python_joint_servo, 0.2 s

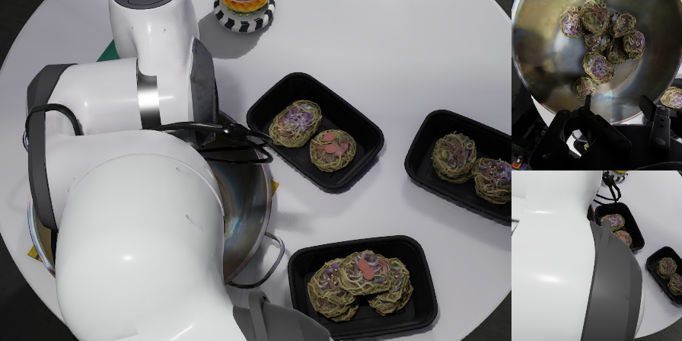R joints 3 31 -23 -100 14 126 124, 621 -200 163, -4 0 -100, 52 -85 -2, 76. Camera 141 -13 1105, 40 -25 -88, -53 -85 0
arm.servo_j([0.054, 0.549, -0.410, -1.748, 0.238, 2.201, 2.158])
arm.gripper.move(0.076)

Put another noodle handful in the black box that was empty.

arm.servo_j([0.064, 0.545, -0.411, -1.750, 0.237, 2.199, 2.177])
